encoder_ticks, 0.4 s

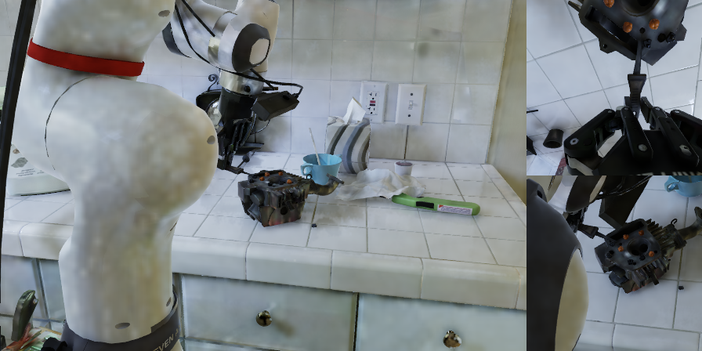R joints -23 11 30 -131 15 144 -86, 540 110 108, 5 27 -96, -99 17 -1, 21. Camera -369 -282 429, 89 30 -34, 32 -95 0
1787,2171,2394,560,2218,3690,1075,21

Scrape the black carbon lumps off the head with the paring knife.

1773,2108,2404,480,2267,3702,1035,0
